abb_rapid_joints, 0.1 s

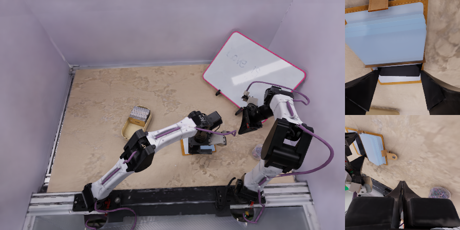R joints -21 101 73 -68 -28 -26, 266 -338 89, 7 47 -88, 6 -88 -47, 0. L joints -62 146 131 -68 3 31, 238 -125 17, -1 -14 -99, -100 7 0, 85. Camera -86 -27 938, 47 0 -88, -4 -100 -2
T_ROB_R: MoveAbsJ [-21.3,101.3,73.0,-67.8,-27.9,-25.8], vmax, fine, tool0;
T_ROB_R: g_MoveTo 0.0;
T_ROB_L: MoveAbsJ [-62.5,145.6,130.8,-67.7,3.5,31.3], vmax, fine, tool0;
T_ROB_L: g_MoveTo 84.9;

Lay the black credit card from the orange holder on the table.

T_ROB_L: MoveAbsJ [-61.8,141.4,124.0,-64.8,3.1,32.1], vmax, fine, tool0;
T_ROB_L: g_MoveTo 81.2;
